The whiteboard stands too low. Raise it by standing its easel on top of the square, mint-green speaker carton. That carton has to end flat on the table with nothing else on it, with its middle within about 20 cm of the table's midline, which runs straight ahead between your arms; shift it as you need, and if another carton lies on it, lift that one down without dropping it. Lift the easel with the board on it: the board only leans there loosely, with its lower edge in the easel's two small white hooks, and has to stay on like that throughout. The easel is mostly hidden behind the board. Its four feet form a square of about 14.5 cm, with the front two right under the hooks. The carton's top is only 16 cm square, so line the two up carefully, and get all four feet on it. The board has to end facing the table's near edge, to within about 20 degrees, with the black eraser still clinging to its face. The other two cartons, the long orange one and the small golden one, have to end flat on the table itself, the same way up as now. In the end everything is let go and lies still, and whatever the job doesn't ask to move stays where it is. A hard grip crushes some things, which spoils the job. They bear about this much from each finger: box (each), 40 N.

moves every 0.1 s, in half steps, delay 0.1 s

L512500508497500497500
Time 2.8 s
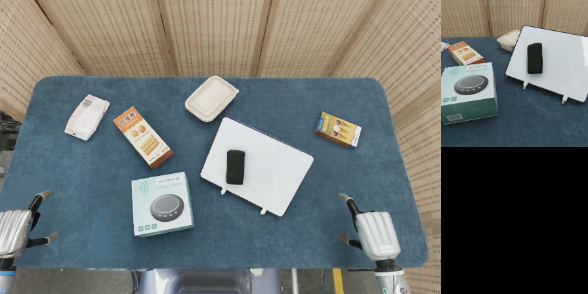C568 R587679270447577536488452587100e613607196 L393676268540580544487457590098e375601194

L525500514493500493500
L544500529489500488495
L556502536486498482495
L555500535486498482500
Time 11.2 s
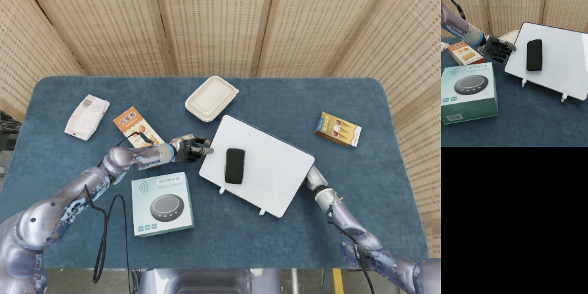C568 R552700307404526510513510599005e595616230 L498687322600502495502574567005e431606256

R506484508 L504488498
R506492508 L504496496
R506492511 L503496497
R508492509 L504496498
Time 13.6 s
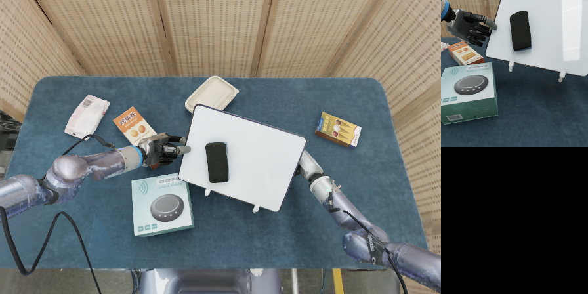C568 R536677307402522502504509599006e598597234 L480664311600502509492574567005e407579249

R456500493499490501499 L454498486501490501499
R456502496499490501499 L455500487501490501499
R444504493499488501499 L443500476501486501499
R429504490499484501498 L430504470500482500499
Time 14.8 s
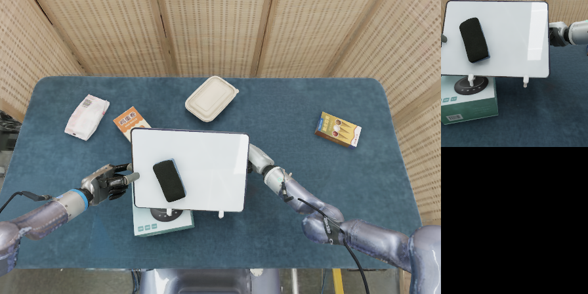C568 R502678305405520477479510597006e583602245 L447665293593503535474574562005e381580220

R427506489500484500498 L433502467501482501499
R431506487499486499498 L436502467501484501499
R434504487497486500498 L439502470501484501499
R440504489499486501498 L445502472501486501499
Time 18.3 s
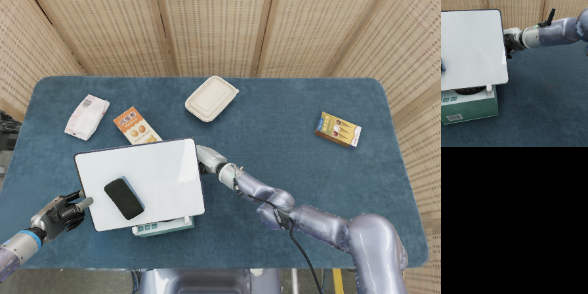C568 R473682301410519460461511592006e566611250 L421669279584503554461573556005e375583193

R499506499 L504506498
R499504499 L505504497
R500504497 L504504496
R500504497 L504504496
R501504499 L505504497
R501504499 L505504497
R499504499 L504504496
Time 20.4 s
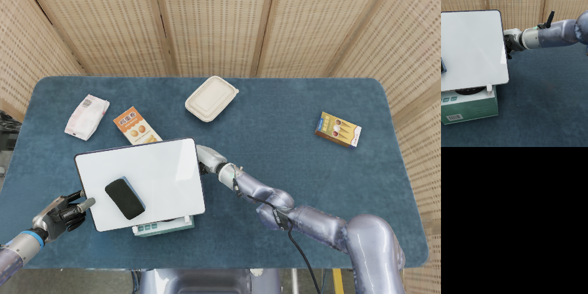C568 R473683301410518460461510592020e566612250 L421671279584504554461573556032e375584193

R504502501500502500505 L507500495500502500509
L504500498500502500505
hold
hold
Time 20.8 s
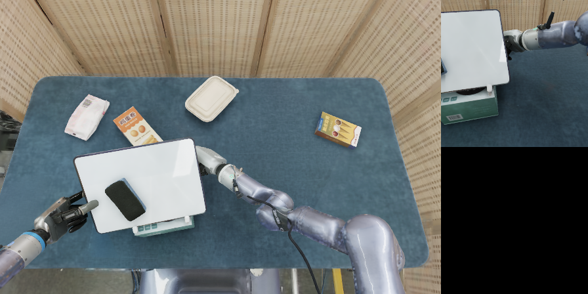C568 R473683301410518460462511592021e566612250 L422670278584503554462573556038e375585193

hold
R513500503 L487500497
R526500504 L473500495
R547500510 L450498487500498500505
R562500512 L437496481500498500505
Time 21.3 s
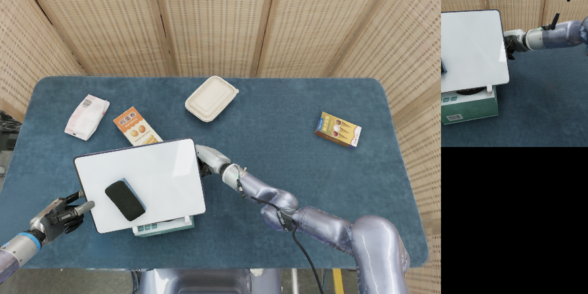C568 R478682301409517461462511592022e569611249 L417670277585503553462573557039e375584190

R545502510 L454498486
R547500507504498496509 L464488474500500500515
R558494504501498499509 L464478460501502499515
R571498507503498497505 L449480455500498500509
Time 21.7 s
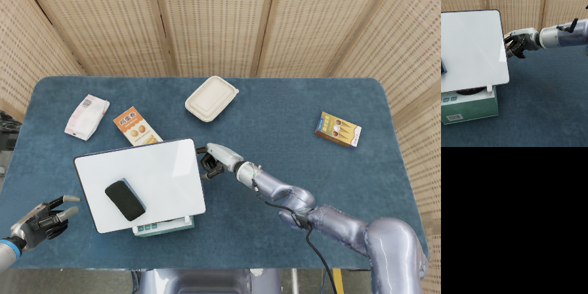C568 R489682303410517461462511592027e575608248 L408668271585503553462573557051e377582181

R559490496503498497521 L455476452499500499518
R549484487503500497522 L459474450500500500517
R540480485500500500512 L460478454500498500509
R526486491 L474486469
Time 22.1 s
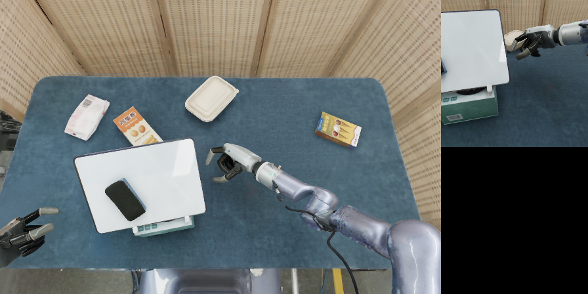C568 R499679301410518460462511592045e581604246 L399663262584503553461573556066e380579171

R523486489503500500521 L482488478500500500510
R523486483501500501521 L485488481500500500510
R525484490499502501511 L482490484500500500506
R521488492500500500505 L485492487
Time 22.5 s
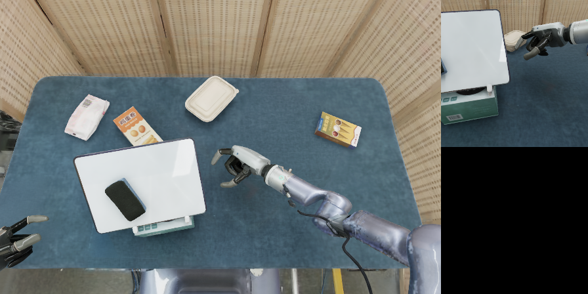C568 R504677299410518461462511592062e585601244 L396661258585503553462573556072e382578167

R515492492 L490492491
R512494492500500500513 L497496495
R509492492500500500512
R511494494501500499507
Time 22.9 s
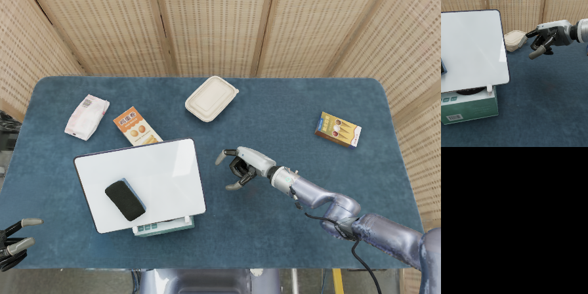C568 R507675297410518460462511592071e588598243 L394661257585503553462573556072e382578166

R511494494
R508492497
R504494498
hold
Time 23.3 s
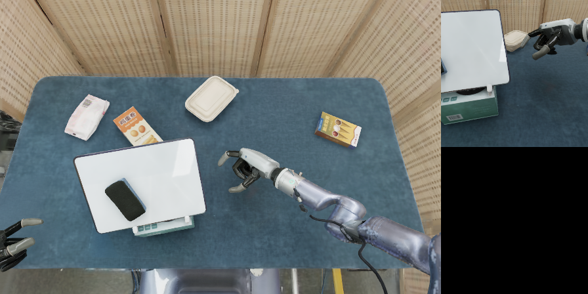C568 R509674296410519460462510592072e589597242 L394661257585503553462573556072e382578166

hold
hold
hold
hold
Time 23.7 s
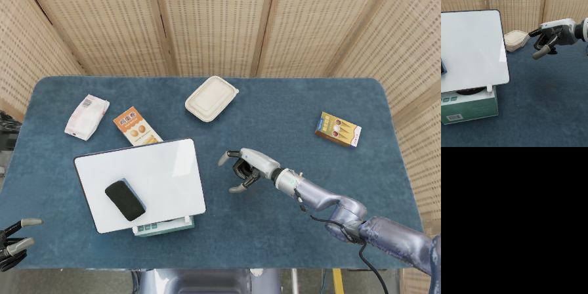C568 R508674296410519460462510592072e589597242 L394661257585503553462573556072e383578166

hold
hold
hold
hold
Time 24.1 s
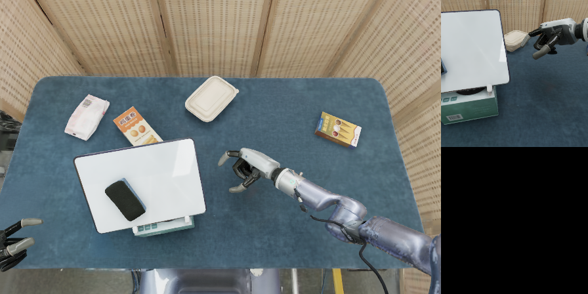C568 R508674296410519461462510592072e589597242 L394661257585503553462573556072e383578166

hold
hold
hold
hold
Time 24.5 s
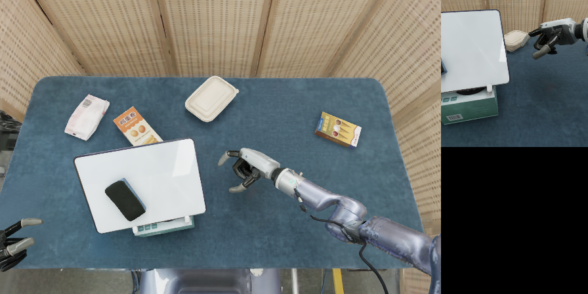C568 R508674296410519461462510592072e589597242 L394661257585503553462573556072e383578166

done
